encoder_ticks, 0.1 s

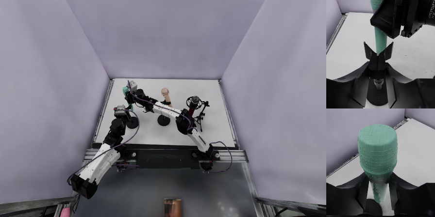R joints 56 136 121 3 2 12, 382 274 230, 57 80 -19, 77 -60 -20, 36. L joints -23 27 19 1 -26 -4, 265 272 213, 99 6 -11, 6 -100 1, 25. Camera -168 -9 978, 51 2 -86, 1 -100 -1
2687,3601,3430,2079,2073,2184,36,1781,2353,2260,2056,1755,2004,25

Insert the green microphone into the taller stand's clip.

2689,3599,3427,2090,2080,2183,0,1781,2353,2260,2056,1755,2005,0
